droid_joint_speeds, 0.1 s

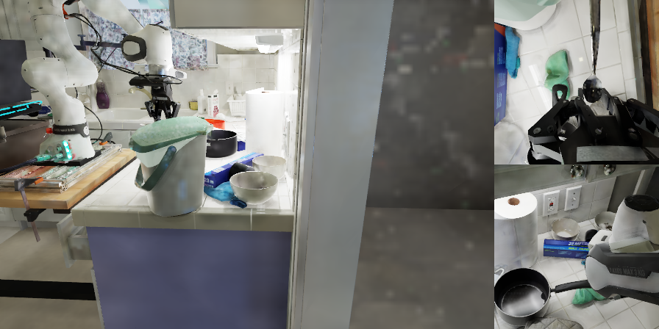R joints -40 -15 31 -153 6 140 -85, 401 -84 168, -1 -5 -100, -96 28 -1, 33. Camera 754 -1189 396, -4 95 -32, 100 4 0

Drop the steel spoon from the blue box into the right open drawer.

[-0.03, 0.04, -0.76, -0.30, 0.15, -0.12, -1.13, 1.00]
